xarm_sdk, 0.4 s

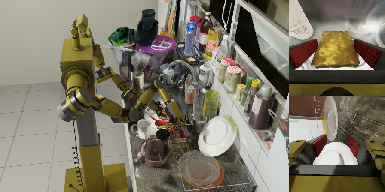R 580 -318 270, 34 -75 -58, -21 54 -82, 51. L 558 177 51, 67 7 -74, 10 -100 0, 80. Camera 160 -1614 1462, 11 82 -56, 99 -14 0
right.set_servo_cartesian([580.3, -318.3, 270.0, -125.2, 1.2, -156.6])
right.set_gripper_position(523)
left.set_servo_cartesian([557.9, 177.2, 50.9, -179.8, -42.5, 5.5])
left.set_gripper_position(824)

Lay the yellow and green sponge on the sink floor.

right.set_servo_cartesian([580.6, -318.4, 270.0, -125.2, 1.2, -156.6])
right.set_gripper_position(545)
left.set_servo_cartesian([542.6, 156.2, 137.4, -186.3, -44.9, 14.6])
left.set_gripper_position(850)
